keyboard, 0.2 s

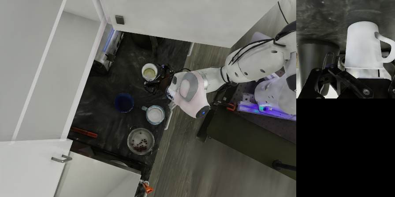R 22 1393 285, -56 57 60, -72 3 -70, 88. Camera 1462, 1 99 12, 100 -1 0

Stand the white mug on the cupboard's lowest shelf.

-
